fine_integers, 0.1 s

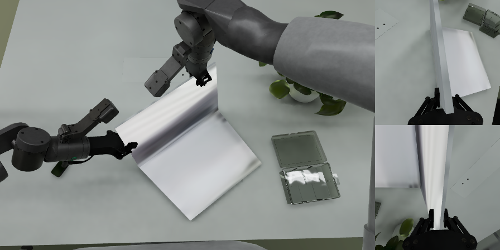R 515 -32 252, 13 -2 -99, 74 66 8, 18. L 354 141 172, 27 -69 -67, -78 -57 27, 10. Camera 147 3 858, 36 -2 -93, 0 -100 2
51506,-3211,25224,12361,27469,525,1757,35411,14120,17201,22382,-9777,7651,961

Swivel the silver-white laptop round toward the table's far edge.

52287,-2530,25607,11832,27530,659,26,34670,13041,17495,22298,-9409,7700,0
